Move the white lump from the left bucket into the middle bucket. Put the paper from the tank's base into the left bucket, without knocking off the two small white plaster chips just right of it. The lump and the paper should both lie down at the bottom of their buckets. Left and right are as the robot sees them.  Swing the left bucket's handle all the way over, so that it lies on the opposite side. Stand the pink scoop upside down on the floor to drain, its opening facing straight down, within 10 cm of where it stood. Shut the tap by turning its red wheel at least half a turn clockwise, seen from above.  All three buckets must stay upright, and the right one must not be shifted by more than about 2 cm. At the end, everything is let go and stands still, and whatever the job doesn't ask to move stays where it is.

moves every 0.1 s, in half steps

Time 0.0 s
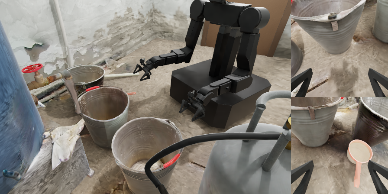C534 R488660555423552463449485585099e584640623 L561667447433555451449514585099e664641502

L495500504502500501500e497498498 B500500497
L479508518509500501500e488498492
L458514537518500502500e474496486
L433522561526504500500e457494478
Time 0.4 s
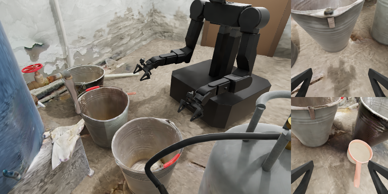C534 R488660555423552463449485585099e584640623 L558669451433558454446504584099e662640501

L417526578533504500500e440490471
L415534593537504495500e432488469
L420550611539506487500e425484469
L434558619542506479500e419480467
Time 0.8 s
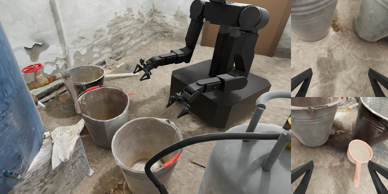C534 R488660555423552463449485585099e584640623 L543677470436572474445481581099e650638495

L452564621542504472500e417474466
L472566615537504464500e416470468
L496568607531504455500e415466470
L518564592526502452500e417462474
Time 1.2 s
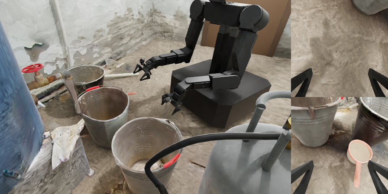C534 R488660555423552463449485585099e584640623 L540689491455589496438472574099e636633490

L534556574519500451500e423460475
L546548551512496451500e429460481
L547536530507496455500e437462484
L547526516505494458500e445464486
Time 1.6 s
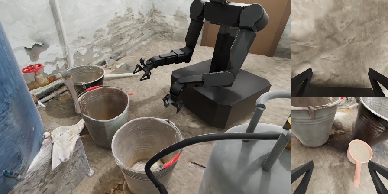C534 R488660555423552463449485585099e584640623 L552700506492599511427487567099e622626485

L542518501498494466500e454468490
L529510495497496475500e465474492
L517504496498498485500e477482495
L502498494e487490499
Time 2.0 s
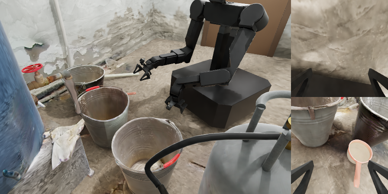C534 R488660555423552463449485585099e584640623 L558703506508599511423499564099e617622484

L494496494
L493496496
L493496496
L492496495
L492496495
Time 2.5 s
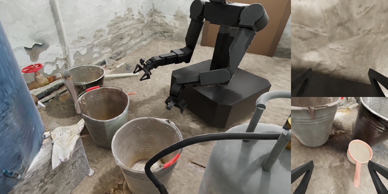C534 R488660555423552463449485585099e584640623 L558703506508599511423499564099e616622484

L494496494
L496496495
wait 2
B505499495
B509497489
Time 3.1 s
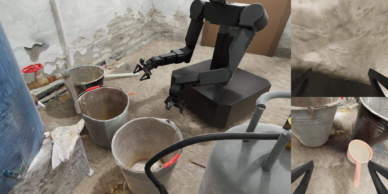C534 R488660555423552463449485585099e584640623 L557702506508599510423500564099e615622484

B513495484
B517494481
B518493480
B518493480
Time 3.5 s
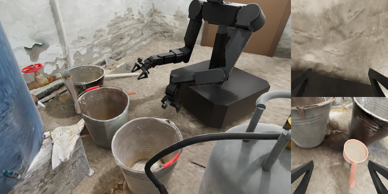C534 R483660560422552466453485587099e582640625 L551702509508599510426500567099e608622485

B518493480
B518493481
B518493481
B518492481
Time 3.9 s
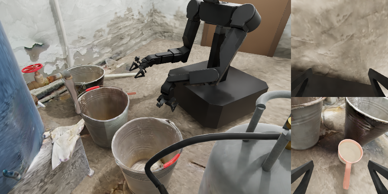C534 R478660565420552469456485588099e580640626 L544702511509599509428500570099e601622485

B518492480
B518492480
B518493480
B518493480
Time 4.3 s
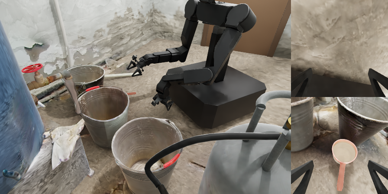C534 R473660573419552472460485590099e577640629 L536702515509599509431500573099e591622487

B518493480
B518493480
B518493481
B518493481
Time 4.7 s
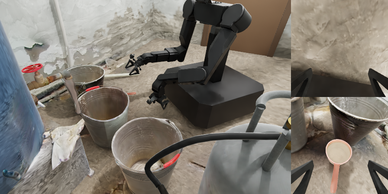C534 R468660579418552476463485592099e574640631 L529702519510599509434500575099e583622489

B518493481
B518493481
B518493480
B518492480
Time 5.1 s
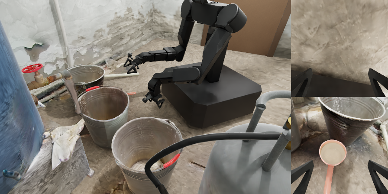C534 R464660584417552478467485593099e572640632 L523702523510599508437500578099e576622490

B518492480
B518492480
B519493480
B519493480
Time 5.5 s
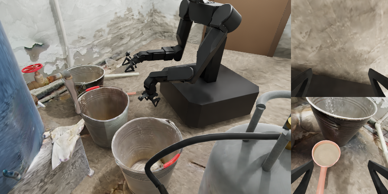C534 R459660592416552482471485595099e569640635 L515702528510599508441500581099e566622493

B519493480
B518493481
B518493481
B518493480
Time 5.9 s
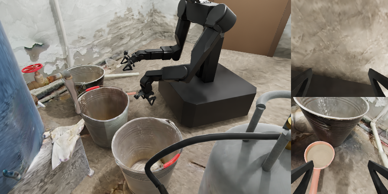C534 R455660598416552485474485596099e567640637 L509702532510599507444500583099e559622495

B518493480
B518493480
B518493480
B518493480
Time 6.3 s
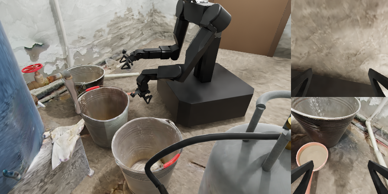C534 R451660606415552489479485597099e564640640 L502702537511599507447500585099e550622498

B518493480
B519493480
B519493481
B519493481
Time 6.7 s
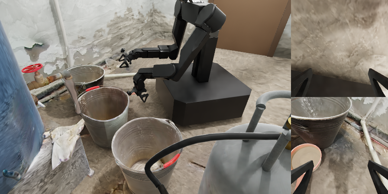C534 R448660613415552493483485597099e562640643 L496702543511599507451500587099e542622502

B519493481
B518493481
B518493480
B518493480
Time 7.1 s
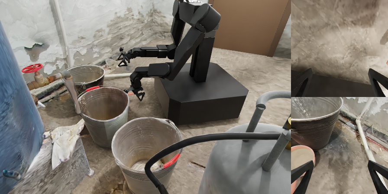C534 R445660620414552496487485598099e560640645 L490702548511599506454500589099e534622505

B518493480
B518493480
B518493480
B518493480
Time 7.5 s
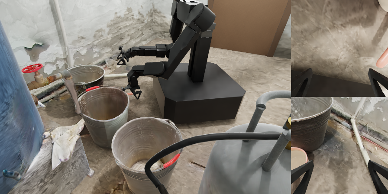C534 R442660628414552500491485598099e558640648 L484702554512599506458500591099e527622509

B519493480
B519493480
B519493481
B519493481
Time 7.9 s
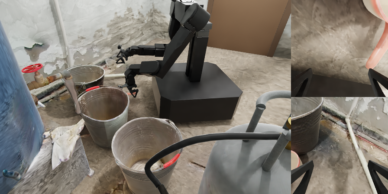C534 R439660636414552503495485599099e556640651 L478702560512599505462500592099e519622513

B518493481
B518493481
B518493480
B518494480
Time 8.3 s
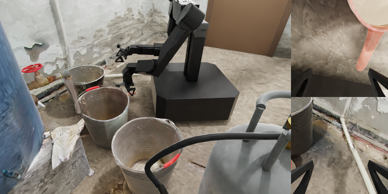C534 R437660643415552506499485599099e555640654 L473702566512599505466500594099e512622518

B519494480
B519494480
B519493480
B519493481
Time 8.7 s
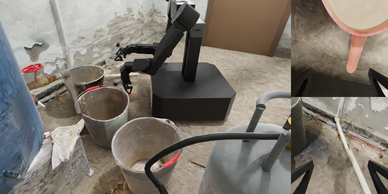C534 R435660651415552510503485599099e553640657 L468702572512599504470500595099e505622522

B518493480
B518493481
B514495486
B509497492
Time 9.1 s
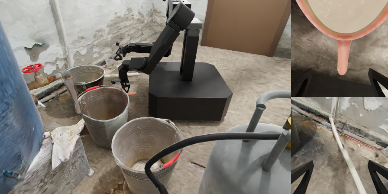C534 R434660658415552513506485599099e552640659 L463702578512599504473500596099e499622527

B505498496
hold
hold
hold
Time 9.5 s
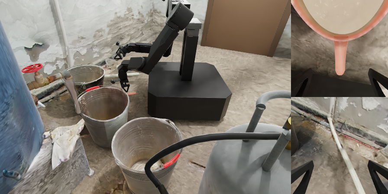C534 R434660659416552514507485599099e552640660 L463702579512599504474500597099e498622528

hold
L500516502500502500461
L498532500500502500461
L500550498498500500471
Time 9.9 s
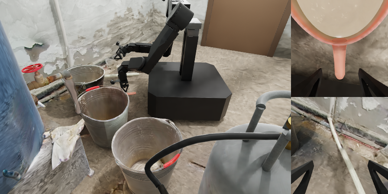C534 R434660659416552514507485599099e552640660 L461706579510599503477499597060e498622530

L504562500500500498491
L514562497500496494500
L522558493498492492500
L522546495498494494500
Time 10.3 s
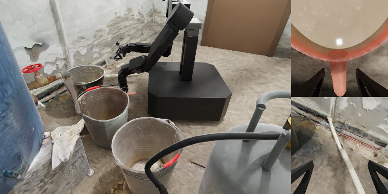C534 R434660659416552514507485599099e552640660 L460716579509600502479500598055e498622537

L522534499500494494500
L518520501502496494490
L514512501502496496490
L510506504502496496495
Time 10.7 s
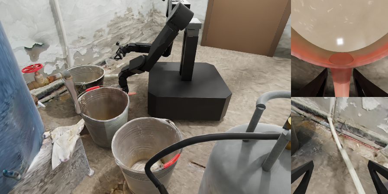C534 R434660659416552514507485599099e552640660 L461719579510599502478501598045e498623539

L512504505
L510504508
L510504508
L508502506502498498460
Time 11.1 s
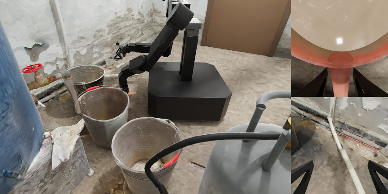C534 R434660659416552514507485599099e552640660 L462719579511599503477500597038e498623539

L508502502502498498460
L506502502500500500471
L504502502500500500471
L506502502500500500471
R510496498492500500470 L510494502
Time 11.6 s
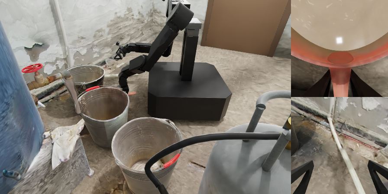C534 R434660659415552513507486599093e552640660 L463719579511599502476500597030e499623538

R522494497486498499470 L516486501
R544488498474498499484 L526464503504502500490
R558484499466500500500 L528446495504504504490
R564480505466500502500 L518436505519506511490
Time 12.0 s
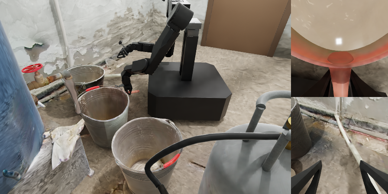C534 R440660657416555502505504600069e558641660 L470715579515599504473500596030e503626532

R560474501464500502500 L515430521531510513490
R562476503466500502500 L513430525535508510490
R560476501466500502500 L507432522535504510490
R562480501466500500500 L501434520535504512490
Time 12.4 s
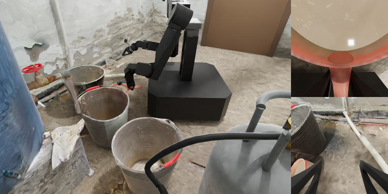C534 R452657655417553485503532595069e569641659 L476704583512596524478479595030e510629517

R560478499464500502500 L501436518533504511490
R562480497464498500500 L501438514530502509490
R564484495464498500500 L497438512533502511490
R562482495464500500500 L496438510533502511490
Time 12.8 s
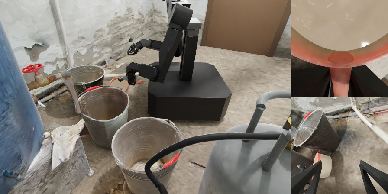C534 R465653654418546467501559580069e581639658 L479693587509587548481454587030e518630508

R562484495464500500500 L496440508531502511490
R562482493464500500500 L494440508531502511490
R562486495464500498500 L494440510531502511490
R562484495464500500500 L498440506530502509490
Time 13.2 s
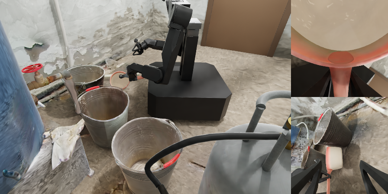C534 R477650652419535453500580561069e592636655 L480683591507574567485434574030e525631502

R562486495466498500500 L504442506530502509490
R564486493464498498500 L508442506529502511490
R562486493464500498500 L512442505528502509490
R563486487464498498500 L516442507530502509490
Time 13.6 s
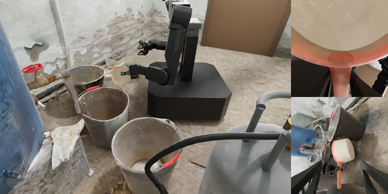C534 R489647650421521443499593536069e601633653 L484673593506557582488419557030e533631498

R567486481464496498500 L518442505530502509490
R567488473468494497500 L524446503528502509490
R566488465468490497500 L526448503526502509490
R545492474480494497500 L514462501516500507490
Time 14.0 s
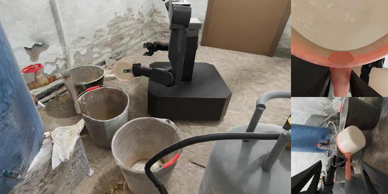C534 R501645645424509435500599514069e610629649 L490665595505539592491409540030e541632495

R538496464486492497500 L512466499514500507490
R542490446484484501500 L514460501518502507490
R551492434480482499500 L520460501518502507490
R545496430486482497500e530476505 L520462503518502507490
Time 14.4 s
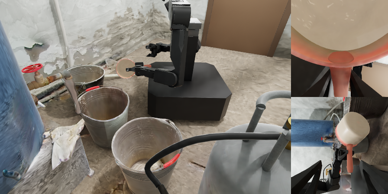C534 R508644638430503428500600505069e614626647 L494659596505529596493405529030e545633495

R537498426494480498500e523480513 L518460503520502507490
R536496422496474500500 L518460501520502507490
R524496453498484500500 L510472502512502505490
R522498453500486500500 L510472504510502506490
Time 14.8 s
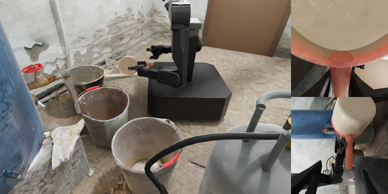C534 R514645624440501420500600500069e617624648 L499654597505516599496401516030e550633494

R525500445502482500500e507490522 L510464504514502507490
R525498441498482500500e505490524 L514466503514502505490
R526500453502482500500 L512472503512500503490
R519500467502488500500 L504474502510500506490
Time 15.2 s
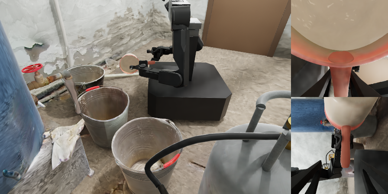C534 R517645615448500415500600500069e617623650 L502650597506508600497400508030e553633494

R517496471500490500500 L502474504508502506490
R515496475500492500500 L502476506508502504490
R513496477500492500500e503494518 L500478506508500506490
R513496477500492500500e501494520 L502480506506500506490
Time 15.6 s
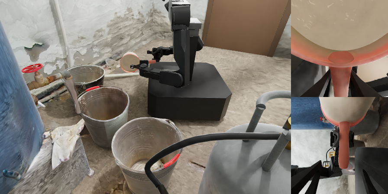C534 R519645611451500413500600500069e617623650 L503649597506504600498400504030e554633494

R515498481502490500500 L500482504506500504490
R513498483502494502500 L500480504506500504490
R513498481502494502500 L500480506506500504490
R511498487 L498482504504500504490
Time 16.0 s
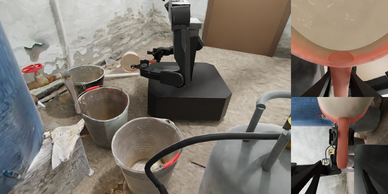C534 R520645608454500411500600501069e617623652 L504648598506501600498400502030e555633494

R508496492e503494512 L496482504
R506496494e503496512 L494482504
R510496496 L494482504
R508496498 L494484504
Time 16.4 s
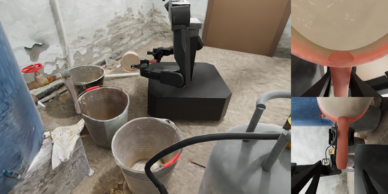C534 R520645608455500411500600500069e617623653 L505647598506501600498400501030e555633495

R508496498 L494484504
R504498498 L494486502
L494490502
L496494500
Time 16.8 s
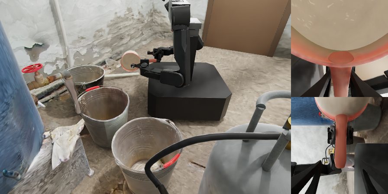C534 R521645607455501411500600501069e617623653 L505646598506500600499400500030e555633495

L498496500
L498496500
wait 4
R498500492500500500486
R495500484500500500486
R489498468498500500492
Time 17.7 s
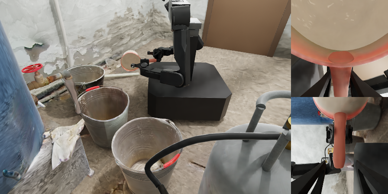C534 R521646606456502410500600502054e617623653 L504646598506500600499400500030e555633495

R480498457
R474494449
R470494449
R476496459
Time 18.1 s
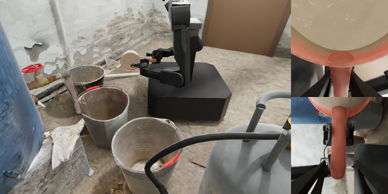C534 R519646598457502410500600502054e615625648 L504646598506500600499400500030e555633495

R480496467
R485498481498502500460e488508497
R486498491498502500460e488506503
R492500496498500500460
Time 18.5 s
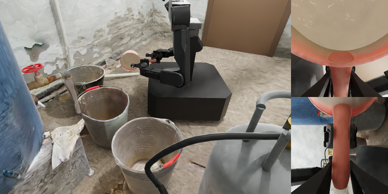C534 R517645594455501410500600501031e614626647 L504646598506500600499400500030e555633495

R492502500498500500470
R494502500500500500470
R494504500500500500470
R494502500 L502500500500502500531
R496504500 L502500502500502500531
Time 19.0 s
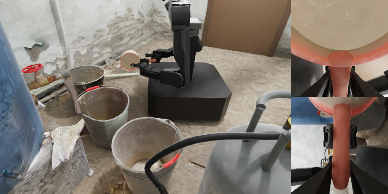C534 R517646594456501410500600501031e614627647 L504645598506500600500400500043e555633495

R498504500 L502502502500500500527
L502506500500500498507
R500496500 L502506500
R500496500 L502506500
L500504500
L499504486
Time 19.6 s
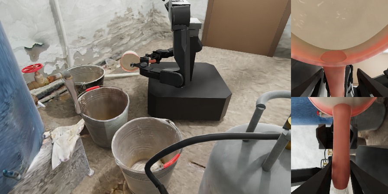C534 R517646594456501410501600501031e613627647 L504644598507499600500400499059e555633494

L499502472
L498508446
L494510420
Re497500514 L495514440494496500500
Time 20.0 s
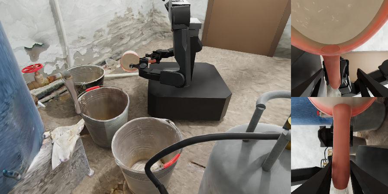C534 R517646594455501411500600501031e613627647 L502643589507498600501400498059e555630489

R492506502504498504490e487504521 L502516450494498498540
R490512502510492508490 L504510446496500496540
R474524505521488513490 L495512442486498493527
R468532505527484515490 L494512448478500491507
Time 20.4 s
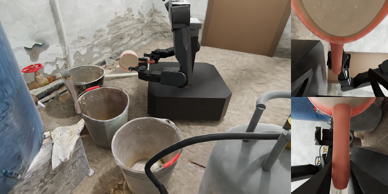C534 R515648595459505409494600508031e609629651 L502645581507502600498400502098e556627484

R462538510529484517490 L496496464482502493500
R460540510529484519490 L493484470484502495500
R460546508529484517490 L487484471482502497500
R460550510529486517490 L481480469482504499500
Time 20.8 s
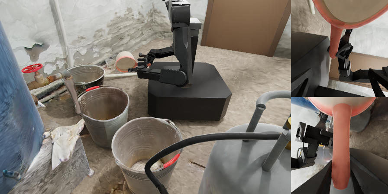C534 R506657597470522407477593530031e596634658 L501646575510516598489402517099e553621477

R461552512529484517490 L481480471482504499500
R461554512529484515490 L483484471482502499500
R461558512529484515490 L487484471482502497500
R463558512527486515490 L487484471482504497500
